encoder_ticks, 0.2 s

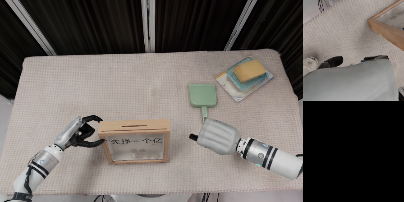R joints 58 -57 -13 -98 -102 54 -19, 365 -159 170, 7 12 -99, 47 87 14, 46, tips 8 90 126, 0 130 146, -7 86 89, -22 89 75, -39 89 66. L joints -43 -70 7 -98 75 62 -50, 386 167 184, -4 -96 -29, 96 4 -26, 43, tips -30 92 123, -21 128 146, -5 80 81, 14 85 86, 29 89 67. Camera 212 4 871, 39 1 -92, 0 -100 -1
2709,1398,1897,930,886,2658,1837,46,8,90,126,0,130,146,-7,86,89,-22,89,75,-39,89,66,1563,1252,2126,932,2901,2756,1479,43,-30,92,123,-21,128,146,-5,80,81,14,85,86,29,89,67

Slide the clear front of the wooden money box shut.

2709,1398,1898,930,885,2658,1837,53,8,90,126,-1,129,146,-7,86,89,-22,89,75,-39,89,66,1661,1181,2135,929,2965,2892,1594,0,-30,91,124,-21,128,146,-5,80,81,14,85,86,29,89,67
